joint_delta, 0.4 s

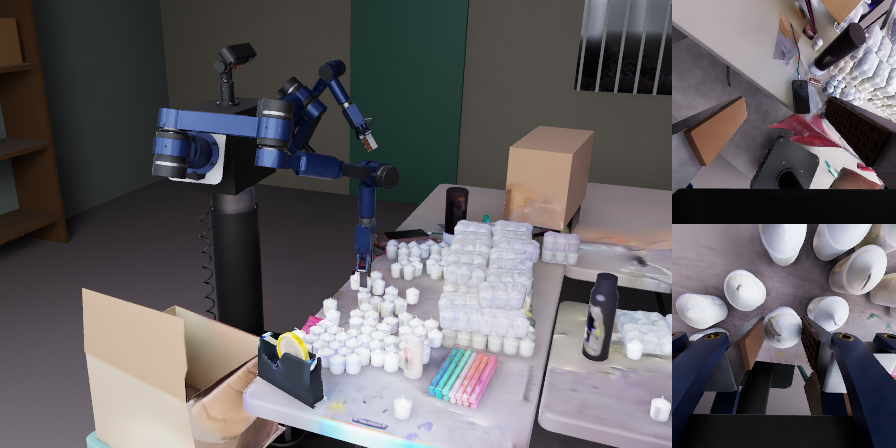R joints -1 72 -65 98 74 55, 438 -124 58, 0 -1 -100, 8 -100 1, 35. L joints -53 -77 -153 88 -107 136, 273 485 298, 55 0 -83, 47 -83 31, 75. Camera 932 -1742 847, -32 88 -34, 94 34 0

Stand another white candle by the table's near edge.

R480524527488488496490
